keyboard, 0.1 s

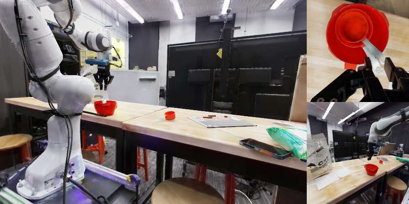R -315 61 1007, -6 99 9, -96 -8 27, 27. Camera 227, 0 14 99, 100 -3 0

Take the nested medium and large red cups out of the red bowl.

> f1 s1
